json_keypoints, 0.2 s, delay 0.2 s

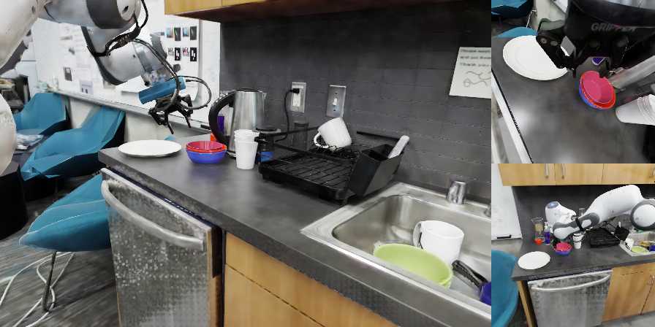R 797 171 115, 33 -23 -91, 41 -84 36, 58. Camera -148 -403 323, 90 32 -28, 35 -94 4
{"arm": {"points": [757.2, 198.4, 225.0, 781.2, 203.6, 101.3, 813.0, 138.2, 129.2]}}

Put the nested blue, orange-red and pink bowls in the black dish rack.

{"arm": {"points": [771.3, 181.0, 163.9, 795.7, 186.7, 40.2, 827.8, 121.1, 68.3]}}
